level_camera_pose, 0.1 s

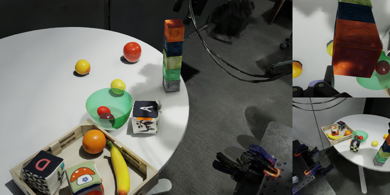R 108 532 980, -39 92 -12, 30 0 -95, 84. Camera 830, 0 66 75, 100 0 0
R527633495461592488530500405084

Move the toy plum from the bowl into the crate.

R518631493463590479549500413065
